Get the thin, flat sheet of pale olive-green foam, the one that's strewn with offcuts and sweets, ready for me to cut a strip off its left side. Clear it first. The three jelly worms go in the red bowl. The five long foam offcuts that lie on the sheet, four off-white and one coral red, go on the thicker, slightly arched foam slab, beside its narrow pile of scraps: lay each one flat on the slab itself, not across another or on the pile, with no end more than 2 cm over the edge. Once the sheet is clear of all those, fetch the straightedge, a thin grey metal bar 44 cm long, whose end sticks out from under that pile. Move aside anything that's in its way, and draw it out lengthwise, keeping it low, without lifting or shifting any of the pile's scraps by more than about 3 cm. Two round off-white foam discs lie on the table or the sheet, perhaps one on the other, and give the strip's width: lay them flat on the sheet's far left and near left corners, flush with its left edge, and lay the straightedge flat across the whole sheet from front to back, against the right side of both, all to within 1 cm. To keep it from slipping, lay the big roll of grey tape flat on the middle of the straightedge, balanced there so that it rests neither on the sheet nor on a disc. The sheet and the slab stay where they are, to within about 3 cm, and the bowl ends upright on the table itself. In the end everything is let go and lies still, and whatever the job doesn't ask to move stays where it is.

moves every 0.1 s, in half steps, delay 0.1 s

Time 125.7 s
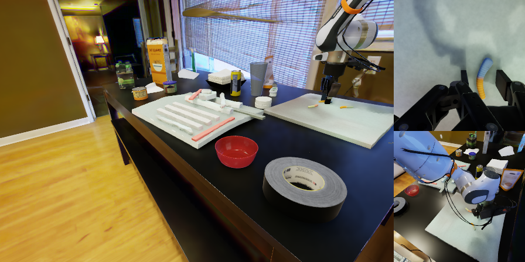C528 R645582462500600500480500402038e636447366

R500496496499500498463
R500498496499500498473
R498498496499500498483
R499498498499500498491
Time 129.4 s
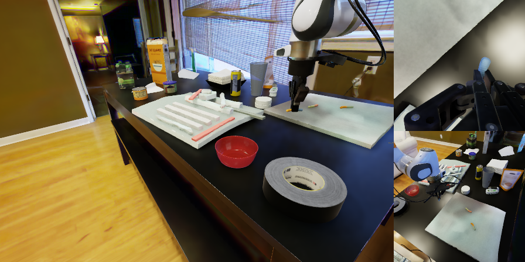C528 R582568408501600497485497401007e612416340

R418490456506496504493
R418490456505498502493
R417490454505498502493
R415490455505498502493
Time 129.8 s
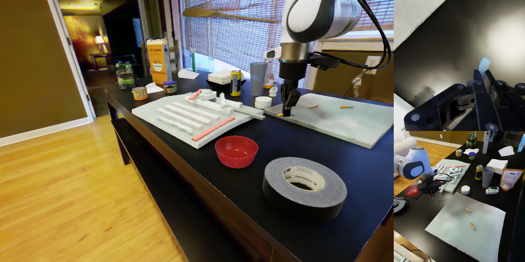C528 R571568399502600497486497401007e608415336

R415490455506498504493
R413490456506498504493
R413490456506498504493
R413490456504498504493
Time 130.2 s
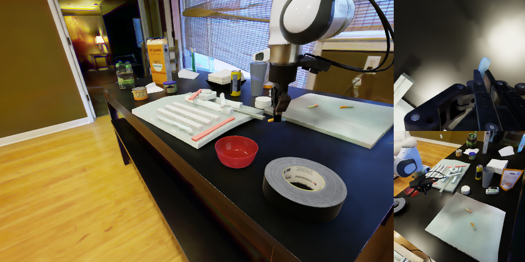C528 R559568389502600498487498401007e603414333

R413490456504498504493
R413490456504498504493
R412492457504498504493
R409492456504498504493
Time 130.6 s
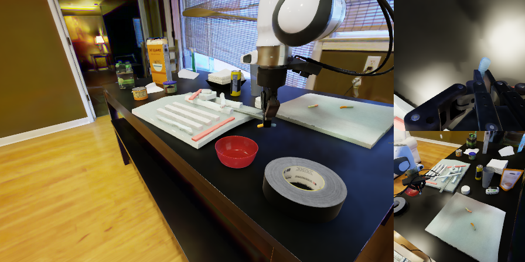C528 R548568380502600498488498401007e599414330

R409494456504498504493
R407500457504498504493
R405506458
R402512459
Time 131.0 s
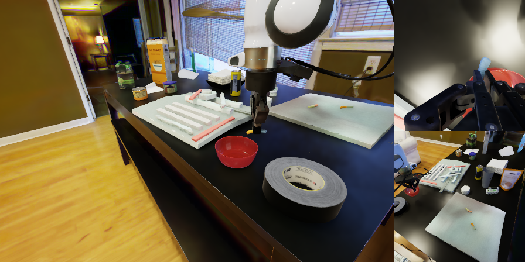C528 R538568370502600499489499401007e595414327

R409532469
R420546482502498504493
R434556493
R443556502
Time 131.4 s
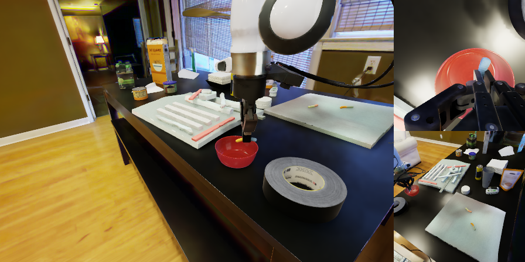C528 R529570362502600499490499401007e591415325

R448550508
R453538514
R460534518
R465530520
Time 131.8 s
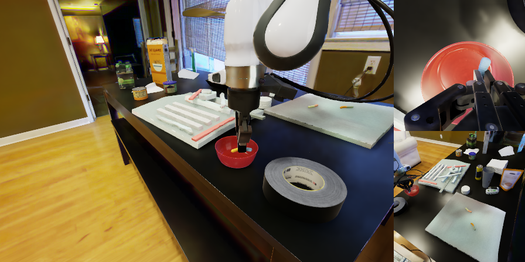C528 R526576360503600499490499400007e586419328

R468530520
R469532520
R469532518
R469532518
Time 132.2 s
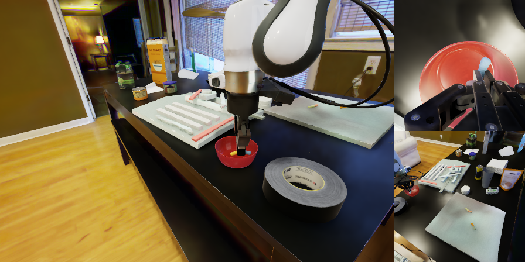C528 R526578360502600499490499401007e585421329

R469528518
R467522519
R469516518
R469512518503498505516
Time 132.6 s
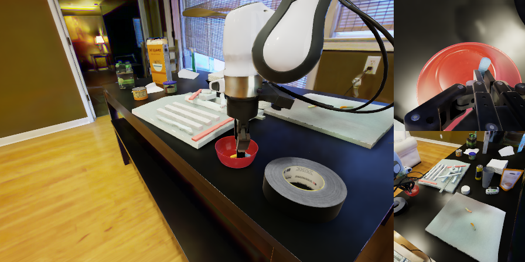C528 R526580360502600499490499401007e583422330

R469512520503498505516
R471512519503500505516
R476512514502500504507
R483510511
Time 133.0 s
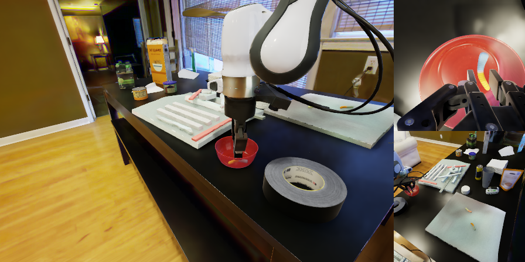C528 R524581362501600500490500400023e583423330

R491506504
R496502502
hold
R502496499
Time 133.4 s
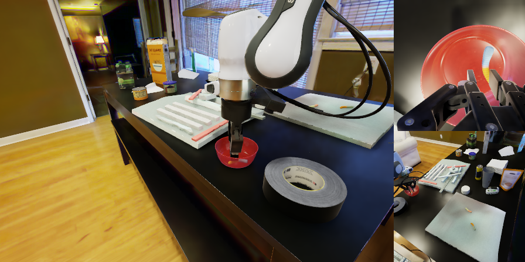C528 R522582363500600500490500400023e581425331

R502496499
R502496499
R502496499
R502496499
R504496498
R504496498
R504496498
R504496498
R504496498
R502496499
R502496499
R504496498
R504498498
R504498498
R504498498
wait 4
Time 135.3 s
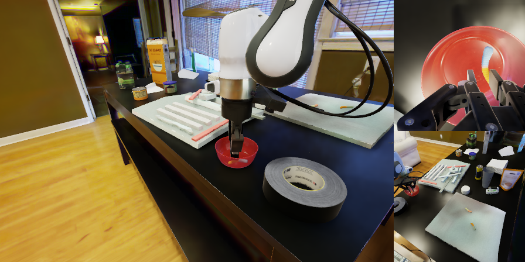C528 R522582363500600500490500400023e582424331

hold
R500482500
R500462500
R512420505
R522386509
R555378522496498497516
R584384534495496498516
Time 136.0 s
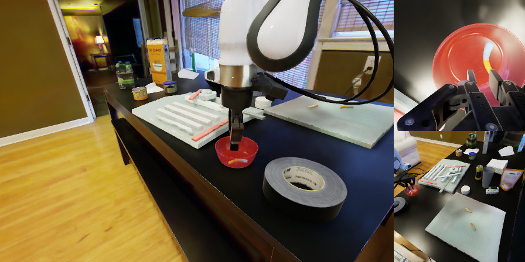C528 R523572365500600502490502401025e587419328

R601418542495494498514
R603450541495494498500
R596472535493494499500
R587486533494494501500
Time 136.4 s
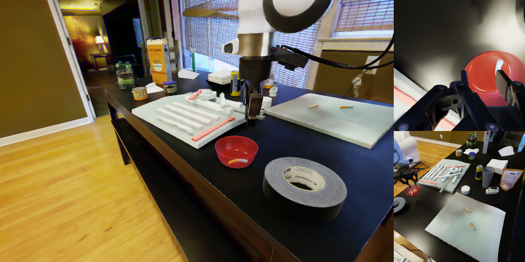C528 R536560373500600502489502401040e598411323

R584492534494492501500
R581494538496492500500
R581494542496492502500
R580494545496494502500
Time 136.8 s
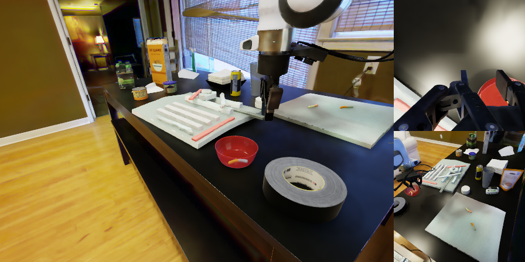C528 R549559379502600501491501400040e604409323

R578494546497494504500
R578494549497494504500
R578496549497492504500
R578496549497492504500
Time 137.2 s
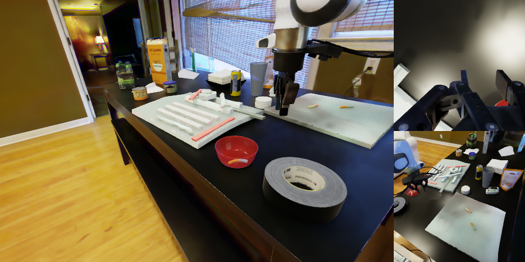C528 R562559386502600501491501400040e608408324

R578496550498492505500
R578496550498494505500
R577496551498494505500
R577496551500494504500
